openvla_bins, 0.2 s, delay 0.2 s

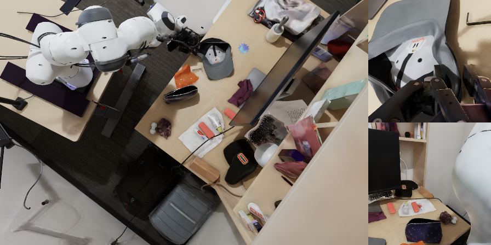R 75 -400 1344, 68 44 58, -73 37 57, 31. Camera 1360, 0 -5 -100

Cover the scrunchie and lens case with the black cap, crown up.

127 128 129 128 128 128 0
